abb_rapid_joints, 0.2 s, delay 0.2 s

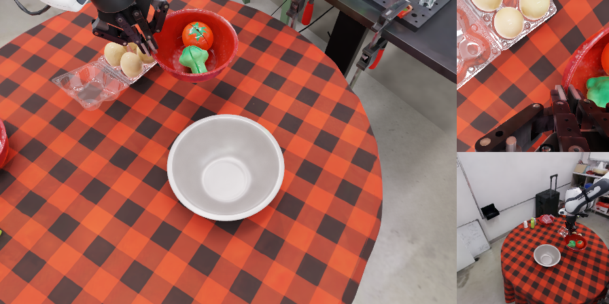R joints -22 41 7 -101 -5 129 -74, 585 -146 146, -19 9 -98, -87 45 21, 7. Camera 786 261 599, -32 -32 -89, -73 69 1
MoveAbsJ [-22.1,40.9,7.3,-100.7,-5.3,129.3,-74.4], vmax, fine, tool0;
g_MoveTo 7.2;

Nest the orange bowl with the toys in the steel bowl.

MoveAbsJ [-10.2,38.9,7.1,-100.0,1.2,131.9,-40.8], vmax, fine, tool0;
g_MoveTo 0.3;
